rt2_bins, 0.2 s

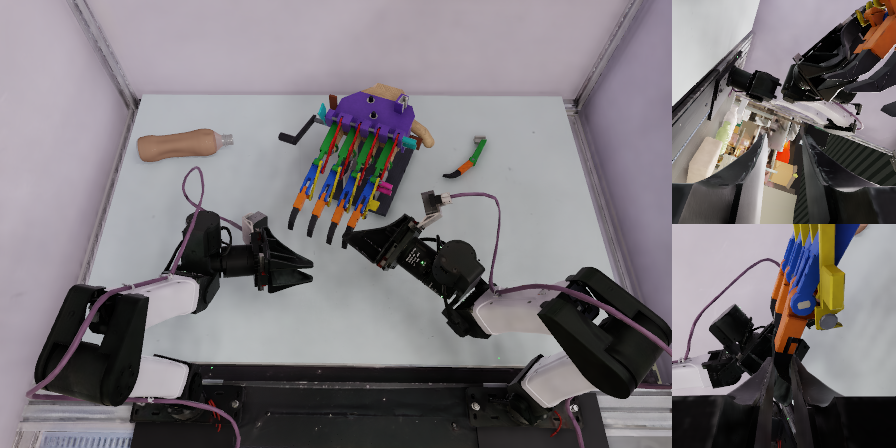R 254 6 191, 62 78 8, 40 -24 -88, 12. L 208 93 151, 18 -97 -18, 39 -9 91, 26. Camera -174 18 958, 51 2 -86, 2 -100 -1

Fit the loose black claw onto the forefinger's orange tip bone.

0 128 128 129 135 128 129 255 128 128 128 128 128 128 175
